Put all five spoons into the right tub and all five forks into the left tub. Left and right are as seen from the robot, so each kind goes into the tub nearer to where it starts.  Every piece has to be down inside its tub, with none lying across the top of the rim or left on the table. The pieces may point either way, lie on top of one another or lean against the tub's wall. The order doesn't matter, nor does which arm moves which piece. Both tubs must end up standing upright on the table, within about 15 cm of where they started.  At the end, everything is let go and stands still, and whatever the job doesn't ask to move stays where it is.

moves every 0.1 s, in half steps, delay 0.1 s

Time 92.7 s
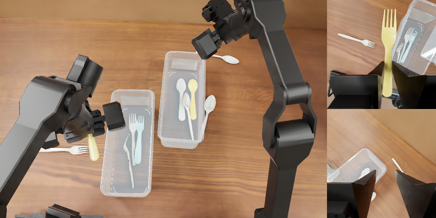C564 R536650382468584544578496563036 L456656310496599514596500528011

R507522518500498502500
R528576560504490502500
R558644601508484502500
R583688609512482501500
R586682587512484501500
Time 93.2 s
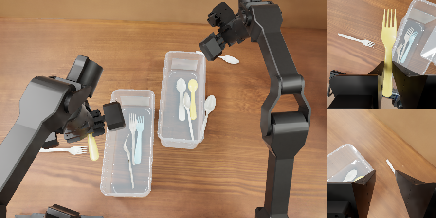C564 R546674398463581545572494569036 L456656310496599514596500528011

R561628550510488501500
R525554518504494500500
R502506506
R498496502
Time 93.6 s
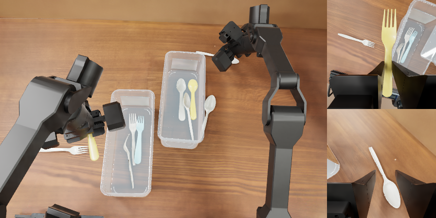C564 R554690404460579547568491573036 L456656310496599514596500528011

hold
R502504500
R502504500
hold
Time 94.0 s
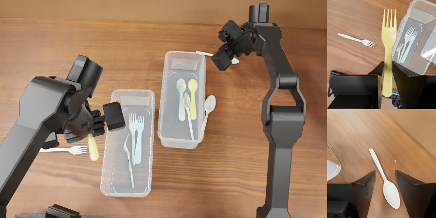C564 R554691404460579547568491573036 L456656310496599514596500528011

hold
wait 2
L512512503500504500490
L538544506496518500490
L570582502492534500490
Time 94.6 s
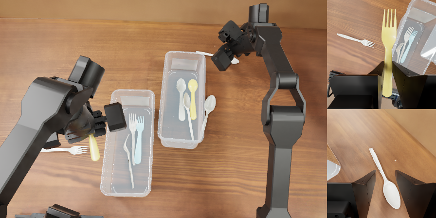C564 R554691404460579547568491573036 L458659311496599514597500525011

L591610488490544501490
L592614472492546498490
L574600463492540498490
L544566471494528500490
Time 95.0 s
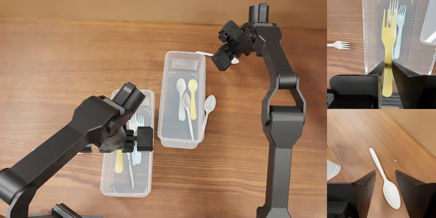C564 R554691404460579547568491573036 L476682305500600507600500492011

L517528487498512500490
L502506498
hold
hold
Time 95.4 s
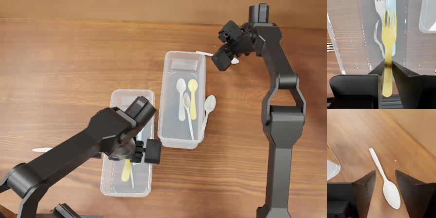C564 R554691404460579547568491573036 L477684304500600507599500489011

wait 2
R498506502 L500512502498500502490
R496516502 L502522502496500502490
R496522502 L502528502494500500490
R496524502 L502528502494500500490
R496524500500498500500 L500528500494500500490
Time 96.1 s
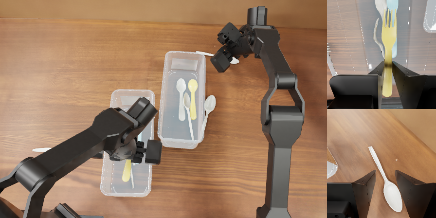C564 R553694404460579547568491573036 L477689304500600504599501490011

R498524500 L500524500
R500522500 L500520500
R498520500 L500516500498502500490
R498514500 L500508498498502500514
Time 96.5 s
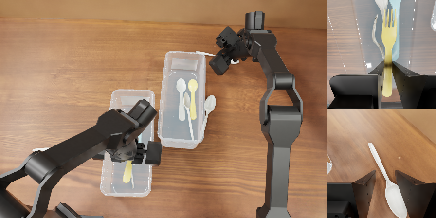C564 R553699404460579547568491573036 L477693304499600502599501489011

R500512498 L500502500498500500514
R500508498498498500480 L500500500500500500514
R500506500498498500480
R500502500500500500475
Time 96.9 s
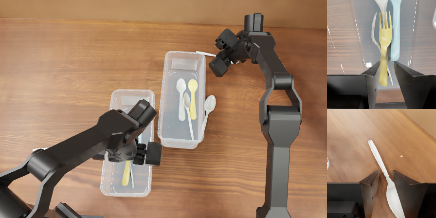C564 R553700404460579546567492574007 L477693304500600501599501489024

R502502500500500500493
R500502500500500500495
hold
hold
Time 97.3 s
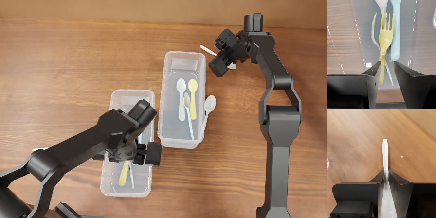C564 R553700404460579546567491573005 L477693304500600501599501489024

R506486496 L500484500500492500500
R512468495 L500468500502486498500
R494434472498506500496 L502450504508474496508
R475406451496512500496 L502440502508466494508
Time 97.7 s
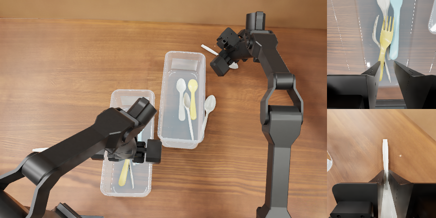C564 R554695402461580546568492573005 L477688304501600503600500497028

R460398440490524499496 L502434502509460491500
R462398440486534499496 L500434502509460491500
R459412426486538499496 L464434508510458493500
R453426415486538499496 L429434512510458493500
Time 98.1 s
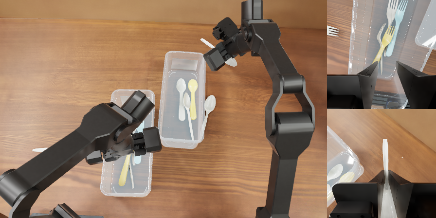C564 R545673387473585546583497555005 L474673305504599511595493530032

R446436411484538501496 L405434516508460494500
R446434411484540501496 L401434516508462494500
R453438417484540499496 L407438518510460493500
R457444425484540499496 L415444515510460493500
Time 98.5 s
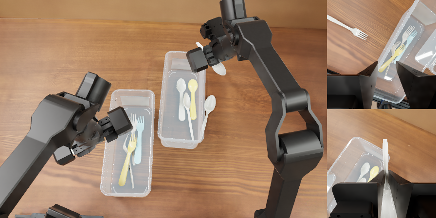C564 R534660370486590541595501531005 L455661309504598518583487554032

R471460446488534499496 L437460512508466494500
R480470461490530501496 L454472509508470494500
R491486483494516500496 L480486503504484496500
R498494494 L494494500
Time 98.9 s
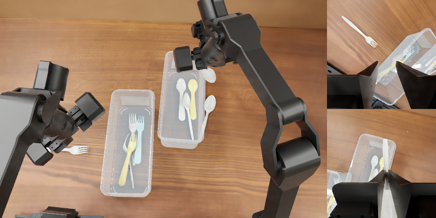C564 R530655363493592537599502514005 L447656310503597522571482568032

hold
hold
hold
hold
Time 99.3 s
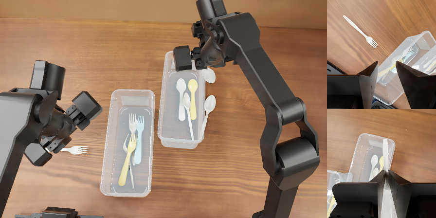C564 R531655363493593537599501515005 L447656311504597522572482567032

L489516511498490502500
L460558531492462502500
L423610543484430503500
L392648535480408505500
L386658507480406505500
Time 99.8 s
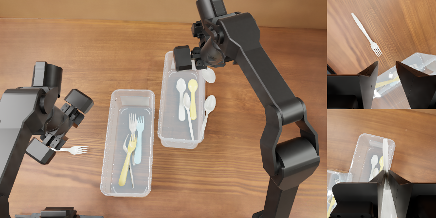C564 R531655363493592537599501515005 L431679316492599511532492595032

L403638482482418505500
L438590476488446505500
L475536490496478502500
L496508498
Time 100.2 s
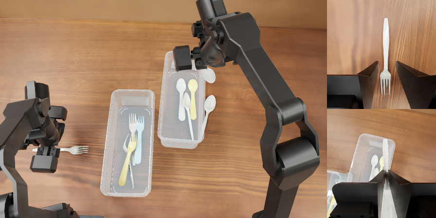C564 R531655363493592537599501515005 L421694313487599501500499600032

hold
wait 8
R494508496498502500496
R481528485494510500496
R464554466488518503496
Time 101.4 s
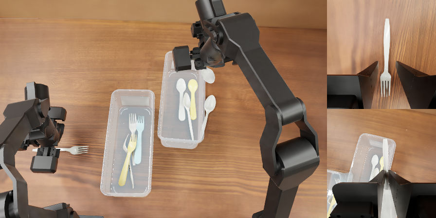C564 R529657362493593536599502513005 L421694313487599500500500600032

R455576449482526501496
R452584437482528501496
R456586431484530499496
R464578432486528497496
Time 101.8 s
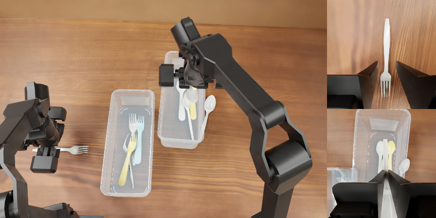C564 R520673350499597526600503494005 L421694313487599500500500600032

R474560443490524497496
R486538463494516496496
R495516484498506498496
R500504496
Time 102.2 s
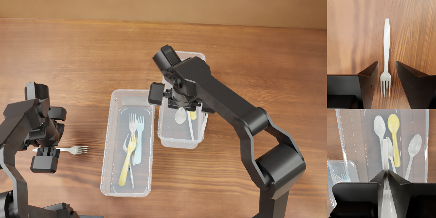C564 R517681342504598521598500482005 L421694313487599500500500600032

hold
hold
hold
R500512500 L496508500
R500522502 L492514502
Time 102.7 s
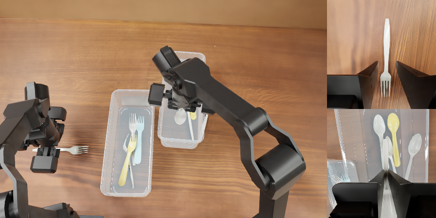C564 R517681342504598522598500482005 L421694313487599501500500600032

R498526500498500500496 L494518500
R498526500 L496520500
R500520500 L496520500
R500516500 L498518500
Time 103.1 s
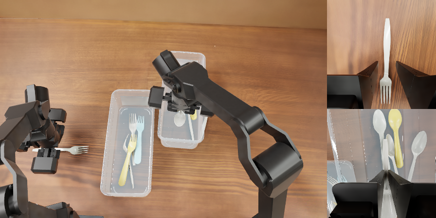C564 R516686342504598521598500482005 L419698314487599501500499600032

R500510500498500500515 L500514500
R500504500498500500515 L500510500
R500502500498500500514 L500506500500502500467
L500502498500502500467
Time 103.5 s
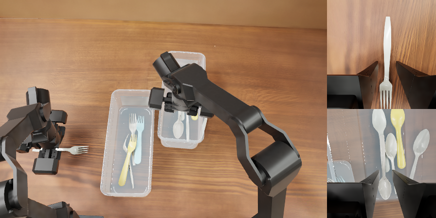C564 R517687342504598520598500482019 L419700314487599501501499600012

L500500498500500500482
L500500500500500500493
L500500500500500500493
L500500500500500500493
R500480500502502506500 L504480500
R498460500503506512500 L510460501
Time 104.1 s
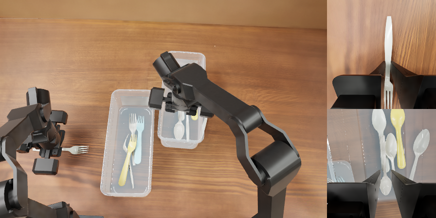C564 R517687342504598520598500481018 L419699314487599501501499600007

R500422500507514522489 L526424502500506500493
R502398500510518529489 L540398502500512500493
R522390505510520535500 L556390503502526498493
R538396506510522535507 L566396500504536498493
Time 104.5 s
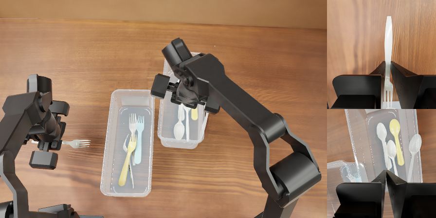C564 R518668343488596527594520471005 L427681314487599502509499600007

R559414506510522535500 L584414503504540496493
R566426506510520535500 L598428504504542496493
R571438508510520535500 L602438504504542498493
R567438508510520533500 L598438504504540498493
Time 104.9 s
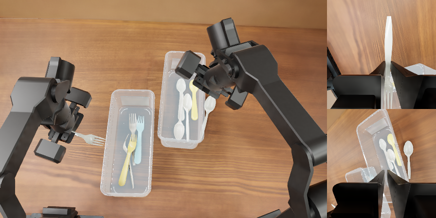C564 R532651345468587538578547459005 L447664316492599509542496591007

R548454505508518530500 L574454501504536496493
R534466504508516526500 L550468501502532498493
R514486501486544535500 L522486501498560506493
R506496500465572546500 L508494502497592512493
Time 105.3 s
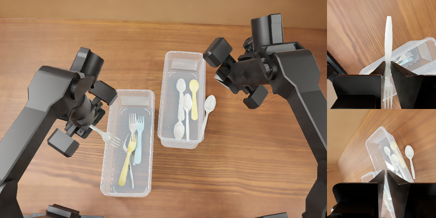C564 R538645346459580545561560449005 L456659316495599511563494578007

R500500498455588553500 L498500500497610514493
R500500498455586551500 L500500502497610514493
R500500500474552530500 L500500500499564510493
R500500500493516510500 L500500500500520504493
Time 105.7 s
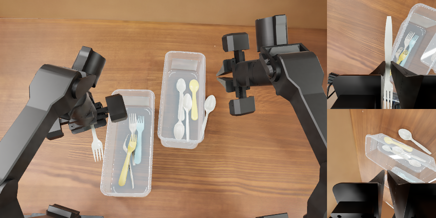C564 R538645346459580545502550413005 L456659316495599511598503518007

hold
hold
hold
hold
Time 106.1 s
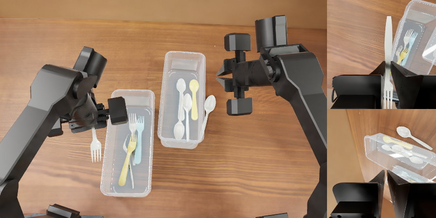C564 R537645346459579545505551414005 L456659316495599511598502521007

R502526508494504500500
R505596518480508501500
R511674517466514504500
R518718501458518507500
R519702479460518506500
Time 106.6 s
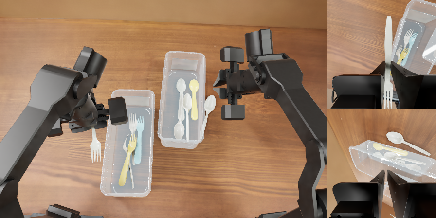C564 R540674347460586533496534406005 L456659316495599511598503521007

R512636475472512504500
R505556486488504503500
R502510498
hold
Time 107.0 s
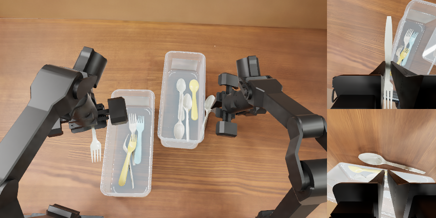C564 R541691344460588524490522403005 L456659316495599511598503521007

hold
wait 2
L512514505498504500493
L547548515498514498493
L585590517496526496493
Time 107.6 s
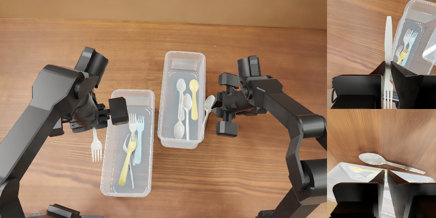C564 R541691344460588524490522403005 L459663317495599511598503517007

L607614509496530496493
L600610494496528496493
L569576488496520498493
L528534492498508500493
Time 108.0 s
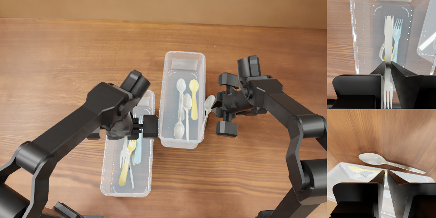C564 R541691344460588524490522403005 L478683317500600509600500498007

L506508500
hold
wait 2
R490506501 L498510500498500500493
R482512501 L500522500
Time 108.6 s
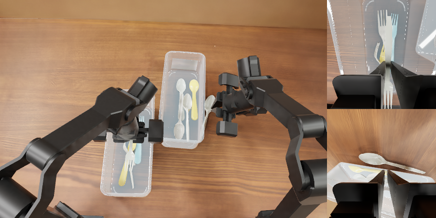C564 R540691344460588524490522403005 L478685317499600508600501498007

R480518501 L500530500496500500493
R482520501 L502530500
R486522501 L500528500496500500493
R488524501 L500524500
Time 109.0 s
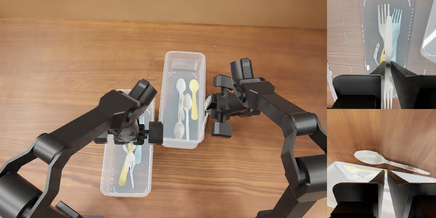C564 R537695344460588524491522403005 L478690317499600506600501498007

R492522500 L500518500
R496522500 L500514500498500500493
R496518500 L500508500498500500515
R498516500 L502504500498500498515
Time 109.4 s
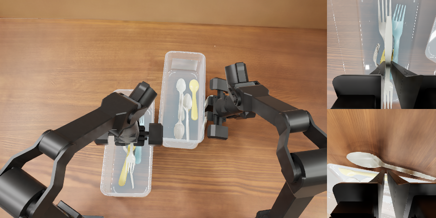C564 R536699344460588524490522403005 L478693317499600505600502498008

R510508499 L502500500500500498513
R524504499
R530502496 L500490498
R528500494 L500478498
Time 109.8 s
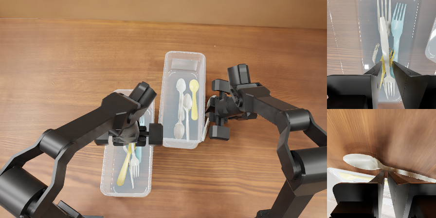C564 R539700344460588524490522403005 L478692317500600505600501498019

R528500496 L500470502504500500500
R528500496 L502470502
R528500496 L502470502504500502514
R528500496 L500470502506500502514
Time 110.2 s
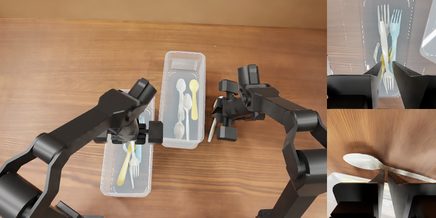C564 R545700344460588524490522403005 L478687317499600506600501498027

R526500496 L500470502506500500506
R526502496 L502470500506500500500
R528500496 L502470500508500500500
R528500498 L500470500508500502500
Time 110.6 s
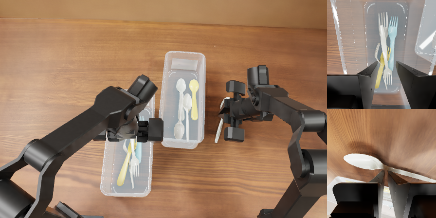C564 R550700343460588524490522403005 L479681317499599511600502498033

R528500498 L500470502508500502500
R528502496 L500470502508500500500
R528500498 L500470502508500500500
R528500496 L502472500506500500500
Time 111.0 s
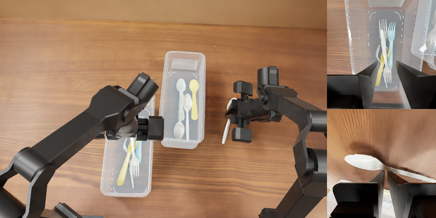C564 R556700343459588524490522403005 L478675317498599516600502498033

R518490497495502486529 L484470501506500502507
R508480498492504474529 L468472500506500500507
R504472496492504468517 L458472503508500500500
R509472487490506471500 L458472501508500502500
